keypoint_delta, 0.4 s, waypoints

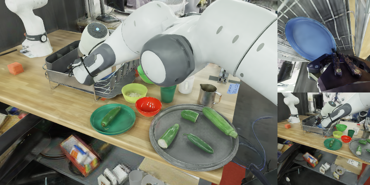R -269 480 915, -37 73 57, -78 8 -62, 6. Camera 602, 0 56 83, 100 0 0

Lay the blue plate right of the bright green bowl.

R503392502489498495499497502
